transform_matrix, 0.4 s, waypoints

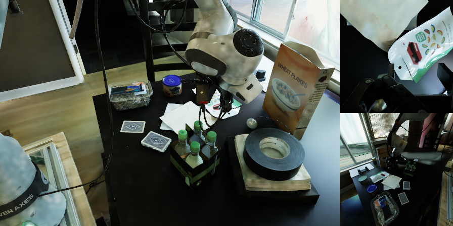R 642 77 115, 28 45 -85, 47 71 53, 66. Camera 158 -402 621, 37 66 -65, 86 -52 -3
matrix: -0.838 0.470 0.278 0.642 0.546 0.708 0.448 0.077 0.014 0.527 -0.850 0.115; gripper: 0.066

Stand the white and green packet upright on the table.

matrix: -0.835 0.461 0.300 0.659 0.550 0.702 0.453 0.083 -0.002 0.543 -0.840 0.085
